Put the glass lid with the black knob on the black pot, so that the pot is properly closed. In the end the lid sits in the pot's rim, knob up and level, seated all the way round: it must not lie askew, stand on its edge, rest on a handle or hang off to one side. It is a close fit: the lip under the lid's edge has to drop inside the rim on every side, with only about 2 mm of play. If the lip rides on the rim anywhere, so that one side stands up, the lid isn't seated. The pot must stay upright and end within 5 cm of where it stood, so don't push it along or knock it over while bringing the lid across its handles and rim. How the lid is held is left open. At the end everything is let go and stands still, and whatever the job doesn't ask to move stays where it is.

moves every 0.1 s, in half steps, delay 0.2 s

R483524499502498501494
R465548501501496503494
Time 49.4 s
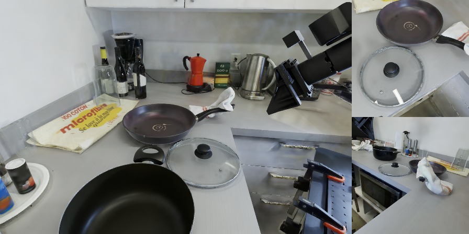C526 R566550364440565546561500579074

R450574501503494503500
R444592498501494503500
R440592503501494503500
R438586509504494506500
R435580510505494509500
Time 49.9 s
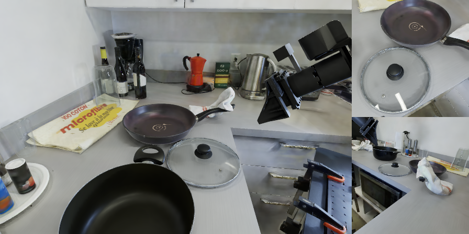C526 R560559363437563545558500582068

R435580510507492509500
R452558506506494507500
R451558508506494507500
R451556508505494509500
R449564507504494506500
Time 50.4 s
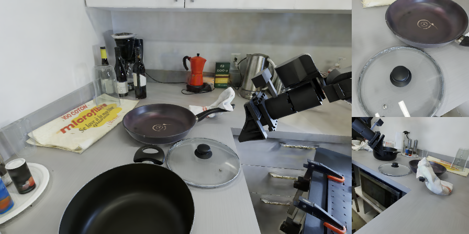C526 R550573365433560543554500584068

R460570503502494501500
R474548500
R478538500
R480536500502496501500
R481544499
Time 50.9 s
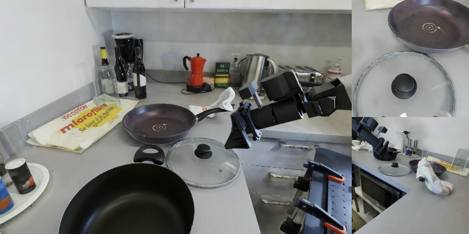C526 R541580367429555544552500585068

R486548496500496496500
R489546495498496495500
R492542494498496495500
R492542494498496495500
R492542494498496495500
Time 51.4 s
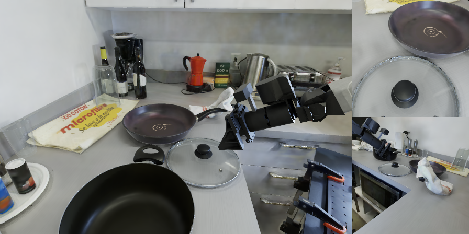C526 R538583369428553544552500585068

R492538492500494496500
R497532492498496495500
R500528489498496495500
R501528487499496493500
R503528488499496493500
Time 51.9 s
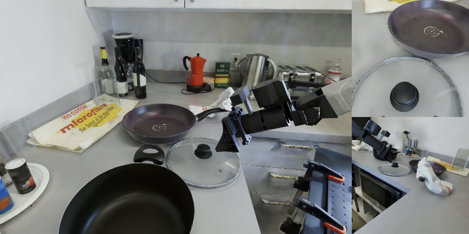C526 R536585369427553544552500585068

R503530488499496493500
R504528491497496492500
R507524494498498495500
R507516494
R504508495
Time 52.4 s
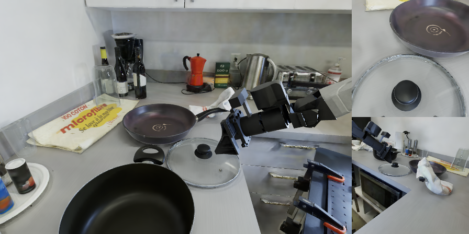C526 R536587369428554543551499586068

hold
R496496498
R496496498
R497496501
R497496501
R499496502
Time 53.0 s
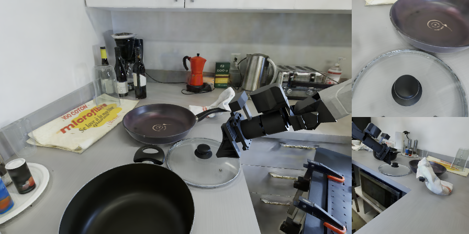C526 R537589368428555542550499586068

R499496502
R499496502
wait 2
R484504506
R471510512
R457514519
R452512521499498502500
R463502517
R465496516
R468496515
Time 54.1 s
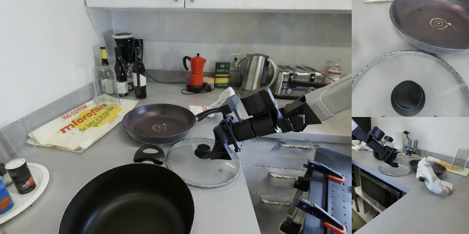C526 R532593370429556541550499587068

R470496516
R472498514
R476498512
R476500512
R481500509
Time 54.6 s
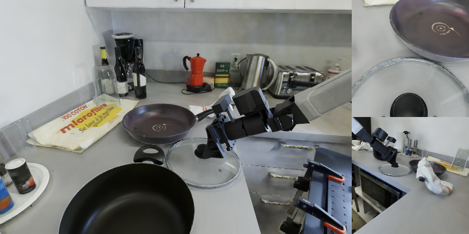C526 R527593372428555541549500587068

R482500508
R481500509
R482500508
R487500505
R493502501
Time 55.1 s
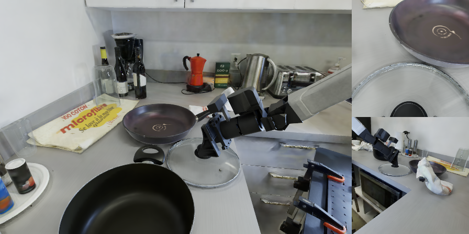C526 R524593374427555541549500587068

R495500502
R495500502
R495500502
hold
hold
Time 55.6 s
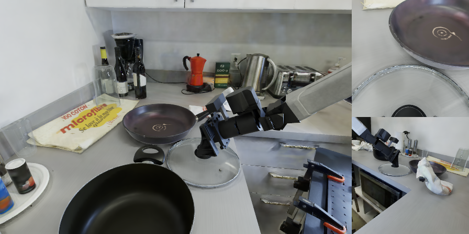C526 R523593375427554541549500587068

R502504496
R502504496
R503504497
R501504498
hold
hold
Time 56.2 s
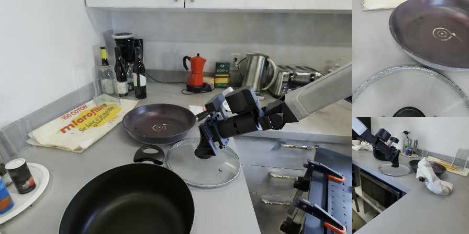C526 R522593375427555541549500587068

hold
hold
hold
R500498500500500500460
R500498500500500500460
R500498500500500500460
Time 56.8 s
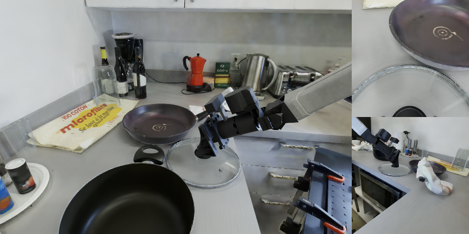C526 R522593375427555541549500587054

R502498501500500500460
R502500501500500500460
R502498501500500500460
R513480495
R524462488
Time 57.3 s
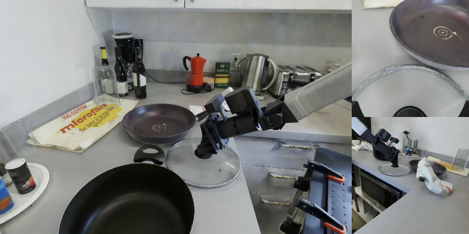C526 R522593375427555541549500587042

R536428482
R544396477
R530348484505500509490
R508356497509500515490
R488326508513500521490
R477350514513500525490
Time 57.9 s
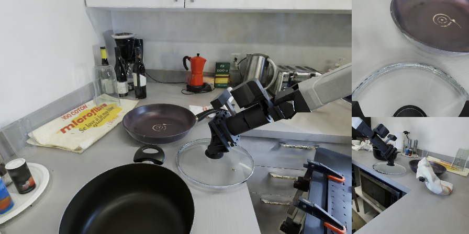C526 R531588370434565537549500587042

R478326512515494526490
R483350510515494526490
R483324510513488525490
R485346511515490526490
R466332488514484528490
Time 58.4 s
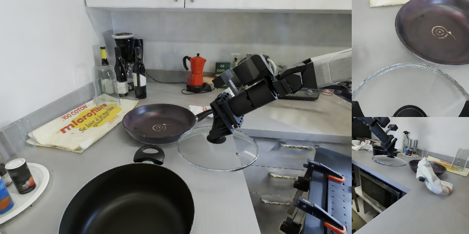C526 R530574369433565535547500588042

R451324467516480528490
R460350470515482526490
R446374458514480528490
R442410448512480524490
R440426440509480519490
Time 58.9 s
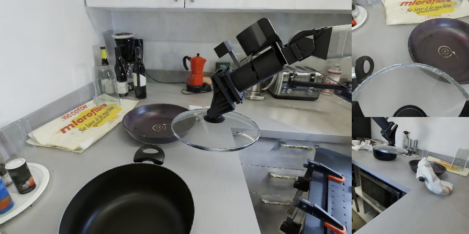C526 R525555366427561530539501592042

R443426455510484522490
R436426456512484524490
R433426457511484526490
R423426451512482529490
R432426461512486529490
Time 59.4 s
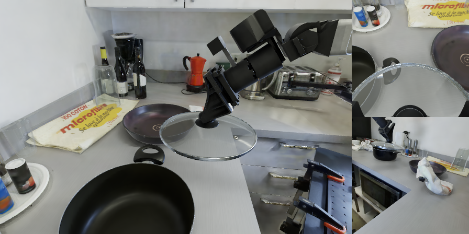C526 R517553353425562521528502596042

R432426456512486529490
R425424456511484531490
R418424448510484532490
R428424459510486532490
R428428455508486532490
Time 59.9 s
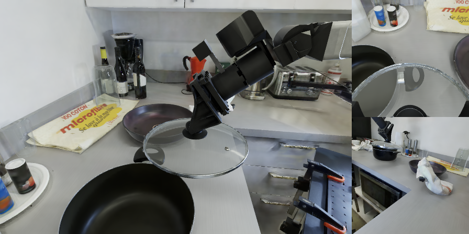C526 R508554342423562512517502598042

R423428455508486534490
R415426449509486536490
R424424458507488535490
R422428452507488535490
R418428453506490537490
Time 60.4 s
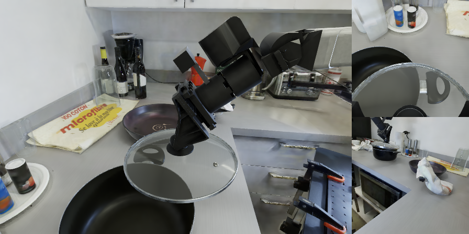C526 R499558330422563504507502600042

R411430448507490540490
R421426461505494539490
R424426464505496539490
R429424473505500539490
R427420478505504539490
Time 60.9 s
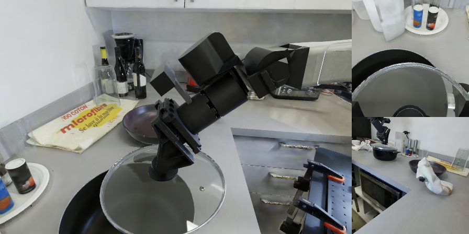C526 R491563318422563498499502600042

R430418480504504538490
R437414485504504538490
R444414490502504538490
R448416494502504538490
R448418494500504537490
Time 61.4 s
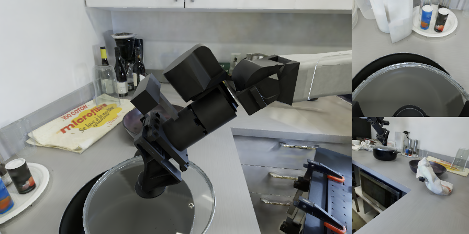C526 R485566312422562497497500600042

R448420494501504535490
R447422491501504535490
R448426489501504535490
R454426490500504532490
R457424493500504532490
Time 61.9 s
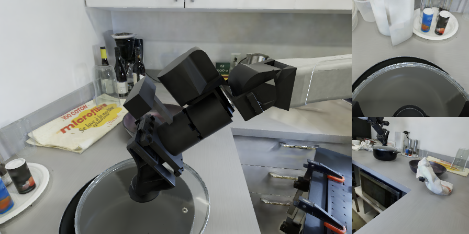C526 R483567311421561498498499600042

R460424498500502532490
R463424500500502530490
R463424500500502530490
R463424500500502530490
R465426501500502530490
R466430499499502528490
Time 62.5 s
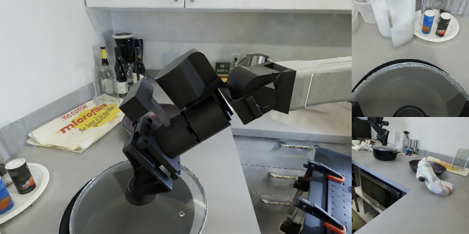C526 R482566310420560499498500600042

R471438501500502526490
R480448502500502520490
R487464501500500515490
R495476502499500508490
R500482500
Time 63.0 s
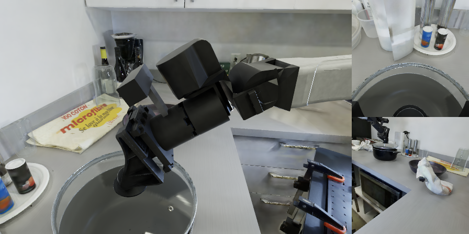C526 R478560309414551499499499600042

R504486502
R506488502
R506488500
R506488502
R506490502
R506492502
R504496502
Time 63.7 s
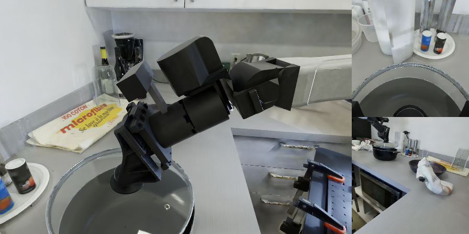C526 R477558309413549499499500600042

R504504502
R502512501
R500514500
R500514500
R503518499
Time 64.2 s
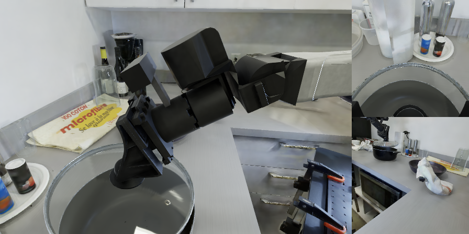C526 R477556309412548499499500600042

R503522497500500494490
R504526495501500492490
R504522495501500492490
R504522495501500492490
R503522497501500492490
R504520495500500494490
R503520497500500494490
R503520497500500494490
R503520497500500494490
R503520497500500494490
R503518497500500494490
R502516496
R500514496
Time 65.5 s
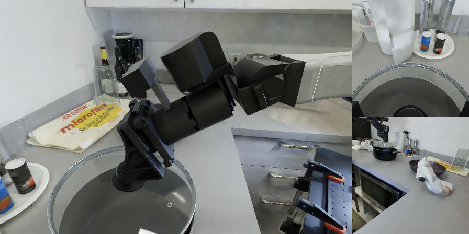C526 R478558309413550499499500600042

R497512497
R496510498
R496508500
R495508502
R495508502
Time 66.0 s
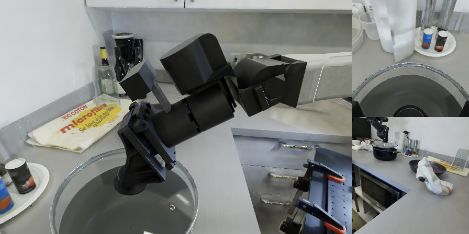C526 R479559309414551499498500600042

R497506503
hold
R499492502
R499490502
R499490502
R497490501500502504490
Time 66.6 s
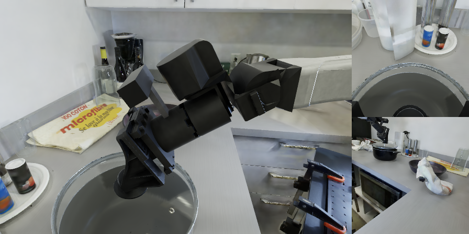C526 R478561309415552499498500600042

R496490500501502509490
R496492500501500509490
R496492498501500507490
R501492498
R501490498
R501488498
R503490499
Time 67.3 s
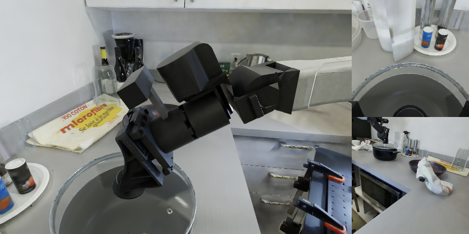C526 R478561309414551499499500600042

R503488497
R503484499
R503478499
R503478499
R503480499
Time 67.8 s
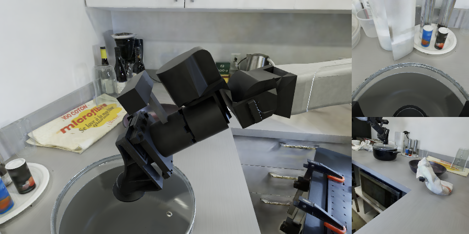C526 R477563309414551499499499600042

R501486498
hold
R500508500
R500512500
R499512502
